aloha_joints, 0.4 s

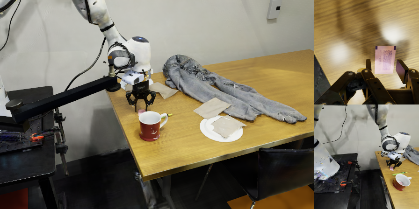R joints 24 48 -17 -112 28 156 92, 579 49 22, -1 -2 -100, 96 -28 -1, 46. Camera 281 -1011 779, 28 79 -55, 95 -33 1
[0.420, 0.845, -0.290, -1.957, 0.486, 2.721, 1.610, 0.52]

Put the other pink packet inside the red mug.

[0.389, 0.875, -0.260, -1.931, 0.500, 2.736, 1.583, 0.52]
